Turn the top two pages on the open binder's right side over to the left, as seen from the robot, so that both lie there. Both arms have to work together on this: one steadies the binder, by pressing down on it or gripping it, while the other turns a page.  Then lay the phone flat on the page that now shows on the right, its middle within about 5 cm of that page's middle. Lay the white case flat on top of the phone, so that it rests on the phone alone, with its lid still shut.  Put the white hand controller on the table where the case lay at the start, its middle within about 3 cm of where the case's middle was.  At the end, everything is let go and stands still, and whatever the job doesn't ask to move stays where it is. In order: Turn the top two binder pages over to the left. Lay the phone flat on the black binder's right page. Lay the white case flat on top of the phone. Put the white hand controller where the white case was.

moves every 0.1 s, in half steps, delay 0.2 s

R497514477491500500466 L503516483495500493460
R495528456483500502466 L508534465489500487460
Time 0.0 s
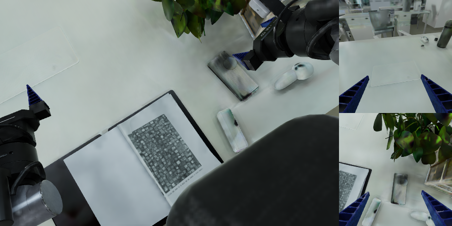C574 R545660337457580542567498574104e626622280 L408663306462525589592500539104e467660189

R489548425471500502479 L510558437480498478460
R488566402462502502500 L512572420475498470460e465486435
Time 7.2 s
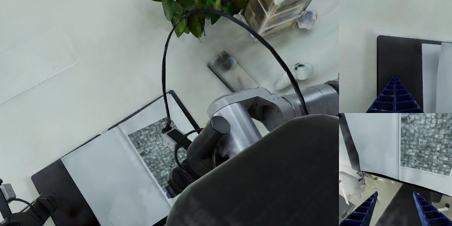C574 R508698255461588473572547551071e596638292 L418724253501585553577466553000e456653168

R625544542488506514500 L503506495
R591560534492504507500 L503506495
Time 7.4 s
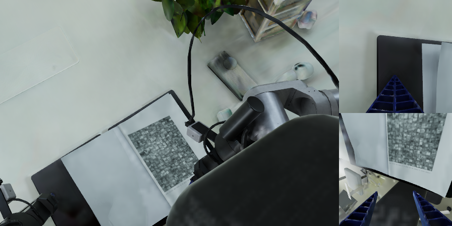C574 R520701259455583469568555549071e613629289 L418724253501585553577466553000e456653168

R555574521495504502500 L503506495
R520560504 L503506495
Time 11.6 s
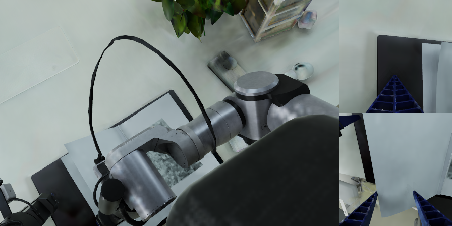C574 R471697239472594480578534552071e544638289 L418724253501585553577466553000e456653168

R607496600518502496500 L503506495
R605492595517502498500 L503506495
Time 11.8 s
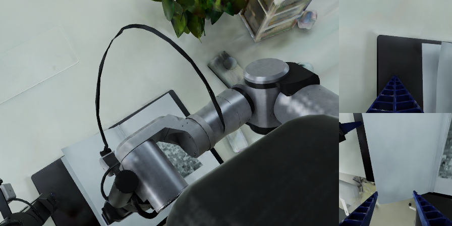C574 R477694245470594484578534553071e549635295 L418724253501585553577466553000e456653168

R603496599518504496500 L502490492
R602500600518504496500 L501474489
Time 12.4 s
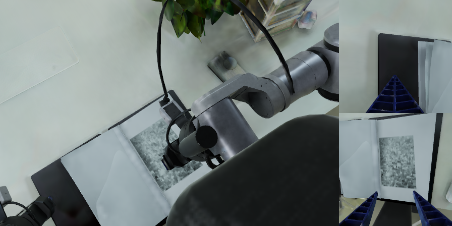C574 R508694278472596505580520557071e583626307 L418717250502585552577466553000e455651165

R597522606520498502500 L462432461
R598524607521498500500 L473448471
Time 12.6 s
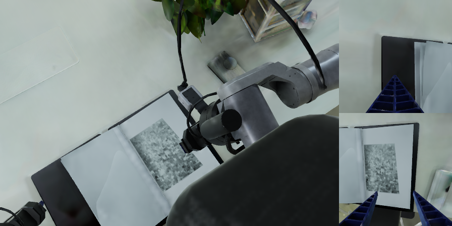C574 R518695290471595512579517558071e596620306 L416708247502585552577465553000e453649162

R597526609521500500500e584440464 L485472485
R599528610521500500500e572444462 L493490496
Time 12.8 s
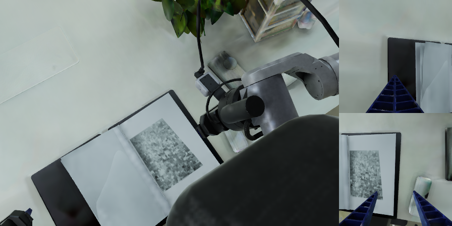C574 R527697301470594519578513561071e607613304 L412702243502585552577466553000e451646159

R601528611521502500500
R601526611519502499500
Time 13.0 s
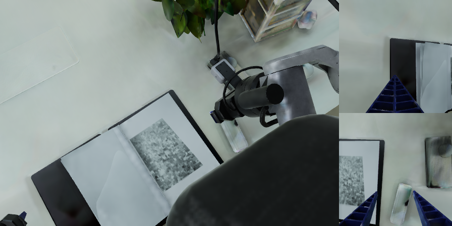C574 R536699312469591526578509563071e616606301 L411700241502585552577466553000e450645158

R583522590514500499500
R565518568512500500500
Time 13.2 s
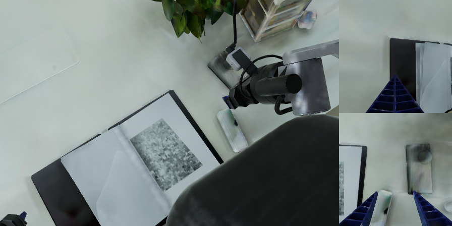C574 R546702324468589532577505563071e621601298 L411700241502585552577466553000e450645158

R533510532507500499500
R517506510
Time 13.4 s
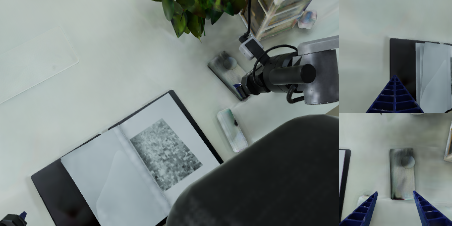C574 R553703332468587537577502563071e623597296 L411700241502585552577466553000e450645158

hold
hold
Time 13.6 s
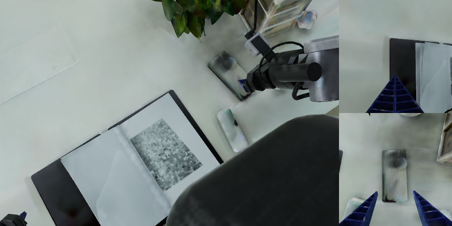C574 R556704335468586539577500563071e623597296 L411700241502585552577466553000e450645158

hold
R486540513498500499533
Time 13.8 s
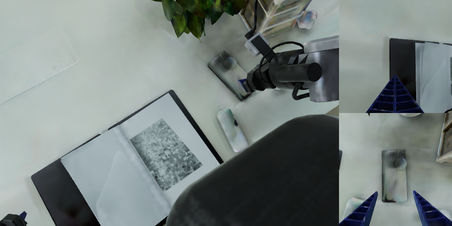C574 R556704335468586539577500563071e624597296 L411700241502585552577466553000e450645158

R468580528498500499533
R467584534500500500521
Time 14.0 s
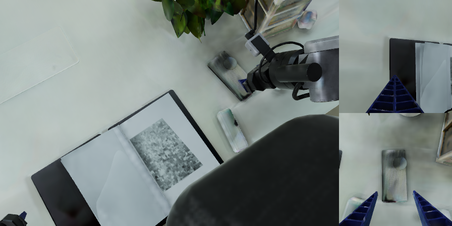C574 R556706336468587539577500564077e623599296 L411700241502585552577466553000e450645158

R476574535
R485550526
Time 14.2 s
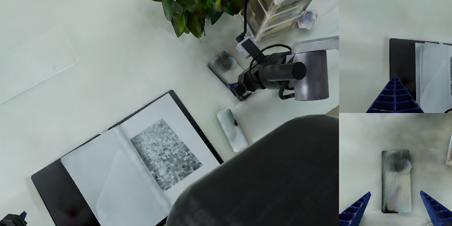C574 R552714338468587538577500564101e620607297 L411700241502585552577466553000e450645158

R490532517
R497514510
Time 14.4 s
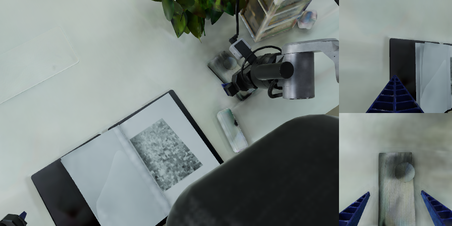C574 R550721341468587538577500564103e616614298 L411700241502585552577466553000e450645158

R498504503
hold
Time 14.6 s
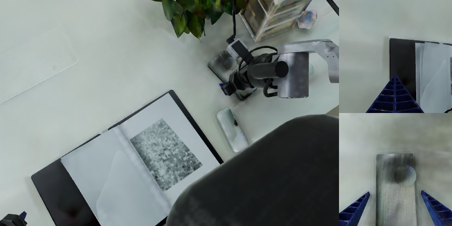C574 R549724343468587539577500564103e614616298 L411700241502585552577466553000e450645158

hold
hold
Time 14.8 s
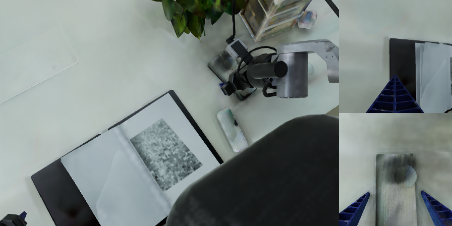C574 R549724343468587539577500564103e614616298 L411700241502585552577466553000e450645158

hold
R500500500500500500460
R500500500500500500460
R500500500500500500460
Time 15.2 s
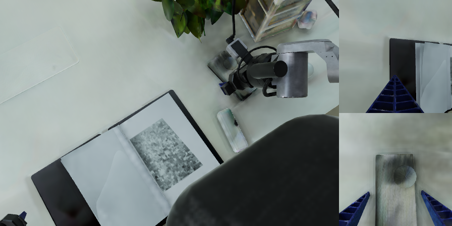C574 R549724343468587539577500564096e614616298 L411700241502585552577466553000e450645158

R500500500500500500460
R500500500500500500460
